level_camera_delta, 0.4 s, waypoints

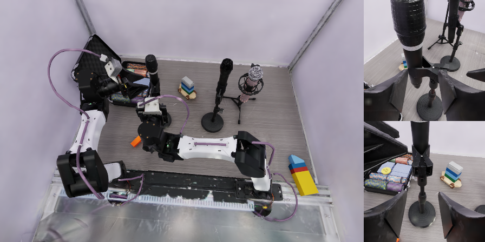R -97 652 419, -2 1 100, 100 -3 2, 52. L -146 606 500, 90 -3 44, 44 -1 -90, 50. Camera 912, 1 88 47, 100 -1 0

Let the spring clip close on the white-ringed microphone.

R499504499500500499501 L483503499500490500501
